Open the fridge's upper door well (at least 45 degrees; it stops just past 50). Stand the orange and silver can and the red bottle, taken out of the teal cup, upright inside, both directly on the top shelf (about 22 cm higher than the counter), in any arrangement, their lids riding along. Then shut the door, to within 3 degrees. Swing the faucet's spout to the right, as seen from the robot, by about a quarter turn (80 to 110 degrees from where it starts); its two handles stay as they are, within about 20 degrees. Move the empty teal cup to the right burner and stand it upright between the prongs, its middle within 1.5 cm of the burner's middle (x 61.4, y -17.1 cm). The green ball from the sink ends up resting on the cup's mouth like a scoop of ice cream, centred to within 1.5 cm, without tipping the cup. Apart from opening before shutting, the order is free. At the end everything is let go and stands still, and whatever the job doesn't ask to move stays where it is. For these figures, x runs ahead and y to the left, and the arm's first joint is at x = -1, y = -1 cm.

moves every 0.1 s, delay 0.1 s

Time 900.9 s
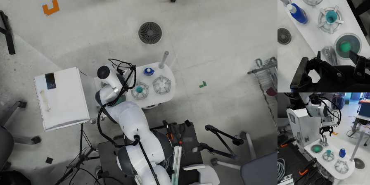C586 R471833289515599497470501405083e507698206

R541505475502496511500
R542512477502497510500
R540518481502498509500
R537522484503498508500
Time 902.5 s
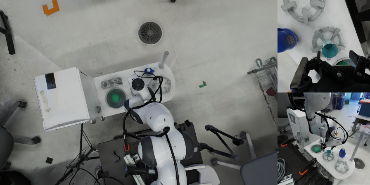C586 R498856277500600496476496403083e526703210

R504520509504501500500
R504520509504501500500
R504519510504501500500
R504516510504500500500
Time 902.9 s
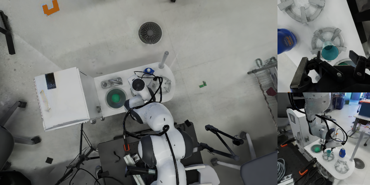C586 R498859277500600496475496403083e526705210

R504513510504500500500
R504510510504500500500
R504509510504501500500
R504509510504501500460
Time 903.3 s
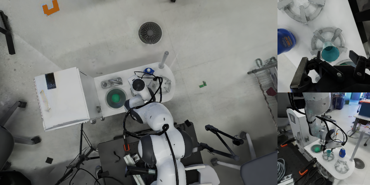C586 R498861277500600496476496403083e526707210

R504509509504501500460
R504508507503500499460
R502507505502500499460
R499503503501500499460
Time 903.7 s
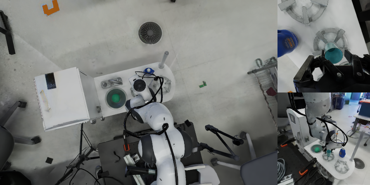C586 R500862278499600499475499403056e526708211

R498500502500500500460
R499500501500501500460
R499500500500501500460
R499500500500501500460
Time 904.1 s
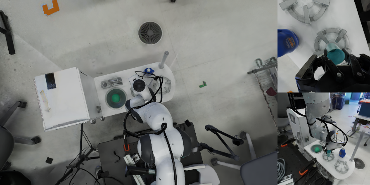C586 R500863279500600500476500403048e525709211

hold
hold
hold
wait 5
R500487498
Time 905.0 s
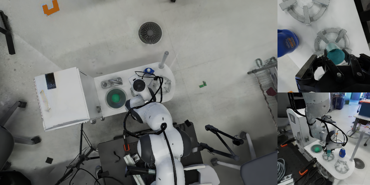C586 R500863279500600500475500403048e525709211

R500475497
R513468499
R526463501
R531464502
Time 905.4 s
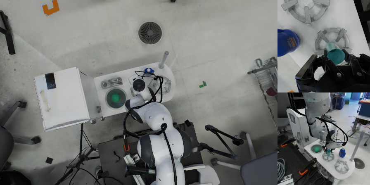C586 R500861280500600500475500403048e526707210

R542470505
R548479502498498500490
R548487498497497500490
R549491497496496500490
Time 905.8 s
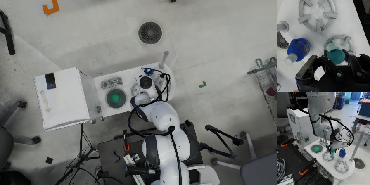C586 R512855285500600503472503404048e532704210

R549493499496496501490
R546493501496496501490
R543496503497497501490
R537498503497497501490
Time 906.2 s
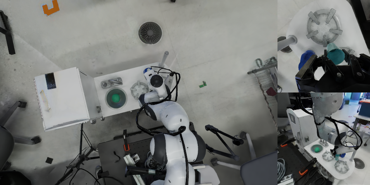C586 R527855287501600502472503404048e539704210

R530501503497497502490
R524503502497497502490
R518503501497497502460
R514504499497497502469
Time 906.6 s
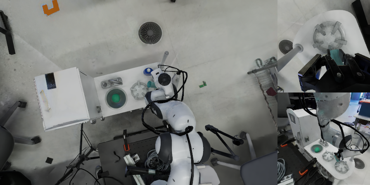C586 R535855289502600502472503404027e543705209

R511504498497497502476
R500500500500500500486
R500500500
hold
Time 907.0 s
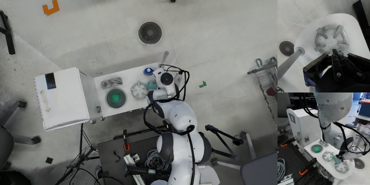C586 R538857290502600502472503404000e544707209

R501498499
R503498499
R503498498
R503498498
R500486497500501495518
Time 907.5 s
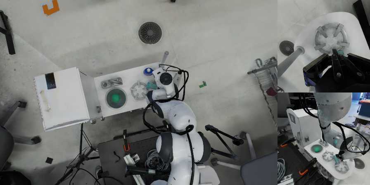C586 R537857290502600503472503404000e543707209

R497473495500502489518
R488468493501502482533
R479465490500503477524
R471472486500504474528
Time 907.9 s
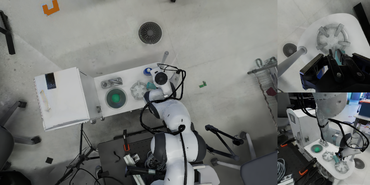C586 R535854291511599504471507405025e536705210

R470480483499505473519
R475488483499505474523
R482494486499504477514
R491497492499504480512
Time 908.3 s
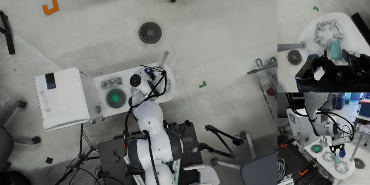C586 R522849288535594504470515406053e514702208

R499501496500503485500
R503503499500503487511
R505503499499502489511
R504502499499502490509
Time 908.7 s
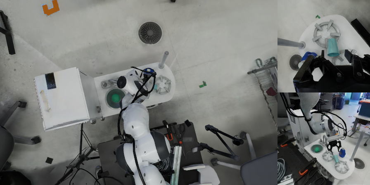C586 R517849287548588504470520407067e503705206

R502502499499502490500
R501501498499502490500
R500501498499502490500
R501501498499502491500
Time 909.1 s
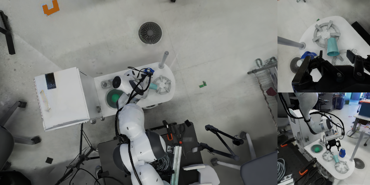C586 R515850287554584503470522407072e500709205

R504500499499501493500
R507499499499501495500
R510498499499501496500
R511498498499502496500
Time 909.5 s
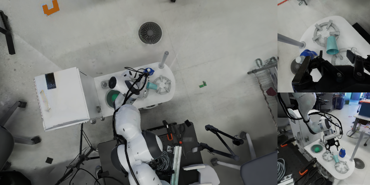C586 R513851287557582503471524407072e497712204

R511497497498502497500
R510498497498501497500
R508498497
R505499498
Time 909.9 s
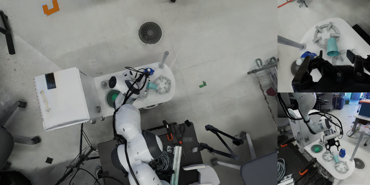C586 R515850287559581502471524407072e497712204

R503500499
hold
hold
hold
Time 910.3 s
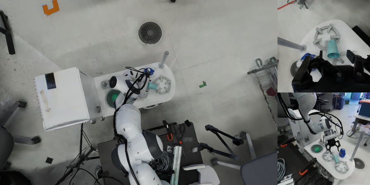C586 R516850287560580502471524407072e498712204

R498501499
R498501499
R498501499
hold
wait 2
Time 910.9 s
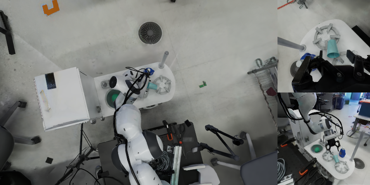C586 R516850286559580502471524407072e498713204

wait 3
R503511501500501499500
R507522502
R506522502500502499500
R507527503
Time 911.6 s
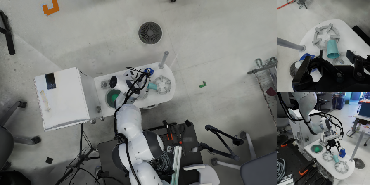C586 R517852286560580501470523407072e499715204

R507526504
R505524504501502499500
R504519504
R502517503
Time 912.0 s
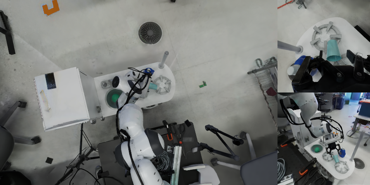C586 R519859287560580501470523408072e500722205

R501515503
R501513502
R501512502
R501512501
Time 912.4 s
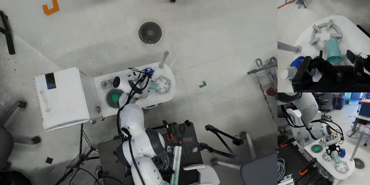C586 R520863287561579501470524408072e501727205

R501511501
R501511501
R500508501
R499505501
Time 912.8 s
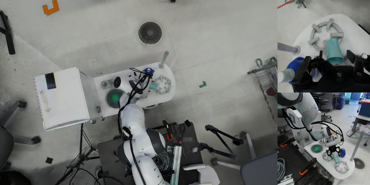C586 R521866287561579501470524408072e502730204

R498503500
R498502500
R498501499500501501460
R498501499500501501460
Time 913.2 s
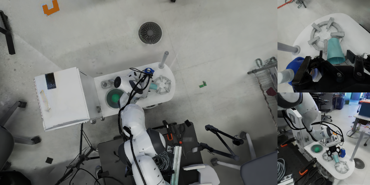C586 R521867288561579501470525408071e503731204

R499501499500501500460
R500500499500501500460
R500500500500500500460
R500500500500500500460
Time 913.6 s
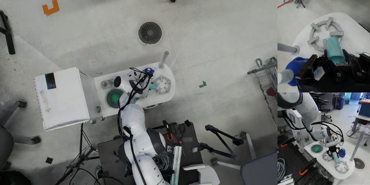C586 R521867287560580500468524408048e503731204

R500500500500499500460
R501500500500499500460
hold
hold
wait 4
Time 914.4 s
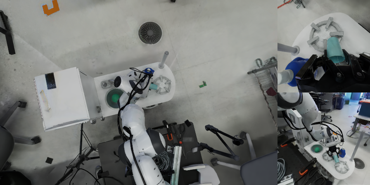C586 R521867287561580500468524408048e502731204

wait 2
R500487498500504501490
R500473496500508501490
R502466495502516503490
R505461494503522504490
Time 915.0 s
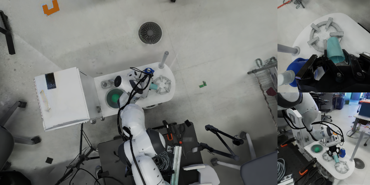C586 R521866288560580499466525409048e503730204

R508464492505526505490
R510469491505528506490
R510476489505529506490
R508480488505529507490
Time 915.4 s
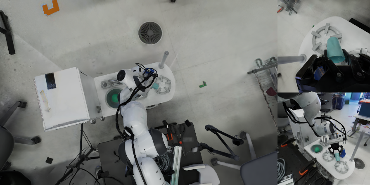C586 R524857289553584491443528423048e505722206

R506483488506529507490
R504485488506529508490
R503485490507529508490
R502486491507529508490
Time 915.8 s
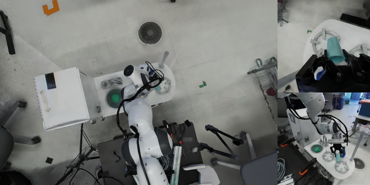C586 R527854288546588485425529440048e508718208

R502487493508529508490
R501488494509528508490
R502489494510528508490
R502489494511527508490
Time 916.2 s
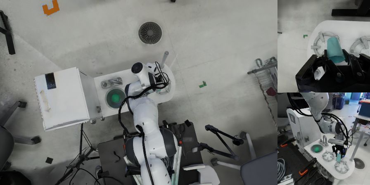C586 R530853288535592483411528464048e512714209

R502489493512527507490
R501489493512526506490
R501489492513526505490
R501490493514525504490
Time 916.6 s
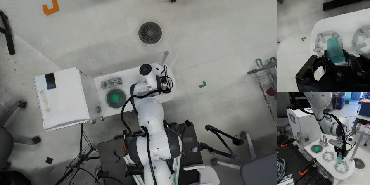C586 R533852289526596488404526491048e516709209

R503491493515525503490
R504491493515524502490
R505492493515524501490
R504493493516523500490
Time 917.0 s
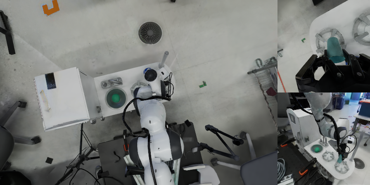C586 R535852290522598499404522518048e516705209

R503494494517522499490
R502495494517522498490
R502497494517521497490
R502499495518521497490
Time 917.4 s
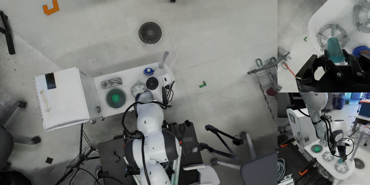C586 R539851290525596512411517541048e511704208

R503503496518521497490
R504507497518520497490
R505511498519520496490
R505514499519519496490
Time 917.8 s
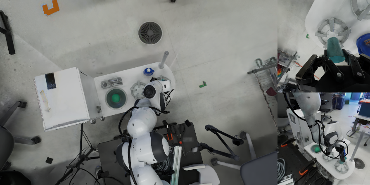C586 R541850290532592525422510561048e501707205

R502516499515514496490
R499518498510509497490
R498518498507506498490
R498517500505504499490
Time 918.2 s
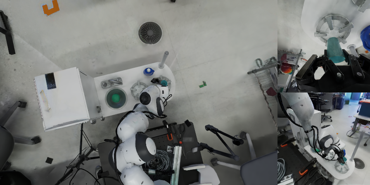C586 R543853290540585534431504572048e492716201

R499517502505504500490
R498517502504503500490
R497516501503502500490
R495514500
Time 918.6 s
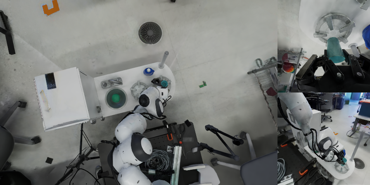C586 R544855290542583537433501574048e489720200

R494512499
R494511499
R495510498
R495510498
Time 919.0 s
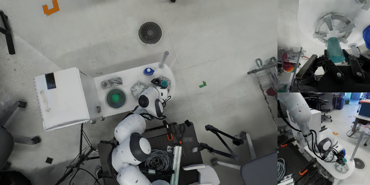C586 R544855291543582538433501574048e489723199

R496509498
R496508497
R497505498
R498503498
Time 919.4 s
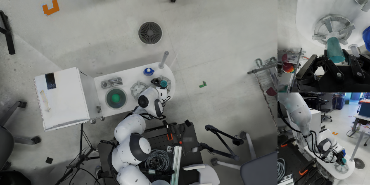C586 R543857291543582538433500575048e489724199

R498501498
hold
hold
hold
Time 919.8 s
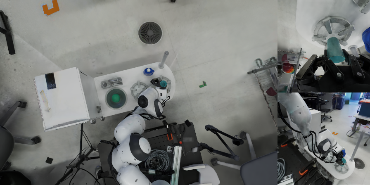C586 R542858291542582538433500575048e489725199

hold
hold
hold
hold
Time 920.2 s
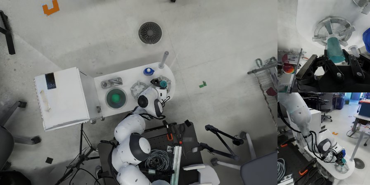C586 R543858290542582537434500575048e489725199

R500503500
R500506500
R500509500
R500511501
R501513501
R501514502
